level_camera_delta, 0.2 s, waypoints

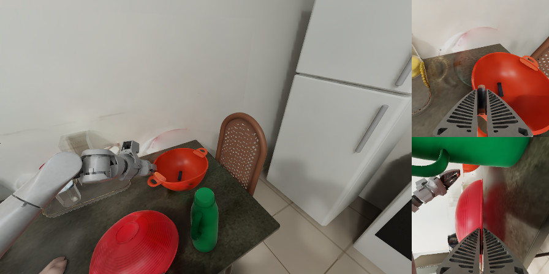R -123 610 186, -77 19 61, 15 98 -12, 3. L -246 532 570, 13 70 70, 98 -18 -1, 17. Base. Camera 679, 0 53 85, 100 0 0

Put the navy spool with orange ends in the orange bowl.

R500500500500500500497 L542514527495505503494
